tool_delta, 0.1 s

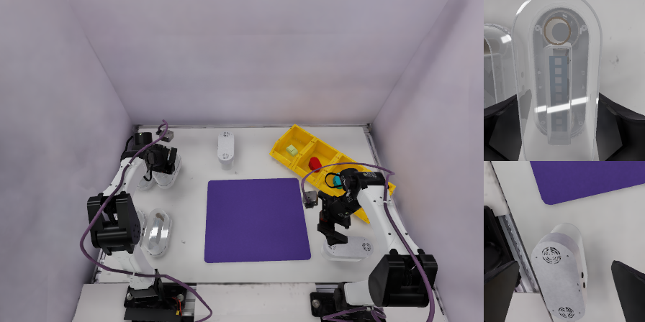R 278 841 282, -40 91 -12, 22 22 95, 94. L -316 884 555, 15 80 57, 96 1 -27, 62. Camera 989, -1 84 55, 100 1 0

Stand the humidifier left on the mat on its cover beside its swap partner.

R465484493494488490501 L472505513497494501459
